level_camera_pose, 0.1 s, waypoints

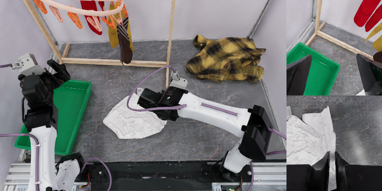R 75 787 398, 22 74 63, 92 6 -39, 9. L -371 645 494, -24 13 96, 92 -29 27, 84. Camera 946, -3 86 50, 100 4 0
R519697350522574563592506461009 L407661373476513596592471527084

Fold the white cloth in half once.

R503690352515566574598502478000 L407661373475513596592471528084
